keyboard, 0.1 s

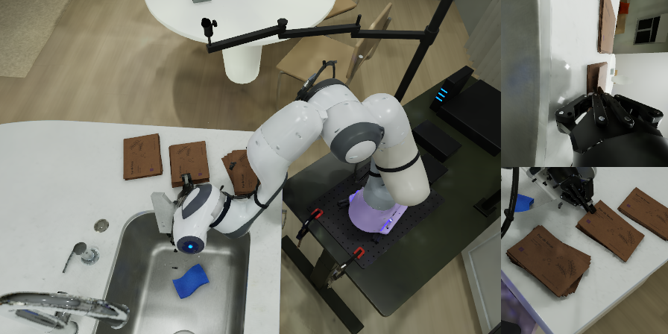R -202 1012 605, -17 50 85, -9 -87 49, 7. Camera 1039, 0 84 55, 100 -1 0

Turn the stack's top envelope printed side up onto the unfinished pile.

> s1 z15
